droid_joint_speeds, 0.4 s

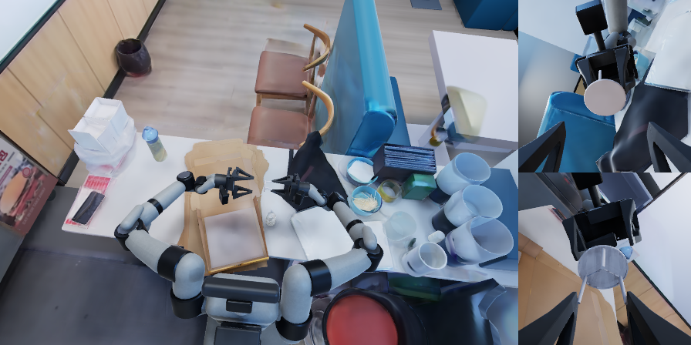R joints -55 52 -68 -81 31 -72 -33, 425 -70 216, 0 100 6, 65 -4 76, 37. L joints -52 55 -57 -95 0 -60 -14, 416 23 229, 0 -100 -6, -40 6 -91, 65. Camera -101 -42 1186, 51 3 -86, 9 -100 1

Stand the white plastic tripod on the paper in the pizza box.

[0.01, 0.01, 0.01, -0.01, -0.01, 0.01, 0.00, 0.64, 0.00, 0.00, 0.00, 0.00, 0.00, 0.00, 0.00, 0.28]
